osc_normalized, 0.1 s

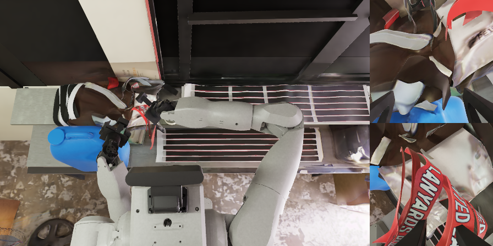R 509 104 453, 30 40 -87, 80 -60 0, 23. L 443 251 461, 78 1 -62, -33 -84 -43, 74. Camera 62 -40 1580, 33 -1 -94, -2 -100 0

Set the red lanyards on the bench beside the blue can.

[-0.071, -0.023, -0.010, -0.001, -0.006, 0.020, 1.00, 0.000, 0.000, 0.000, 0.000, 0.000, 0.000, 0.29]
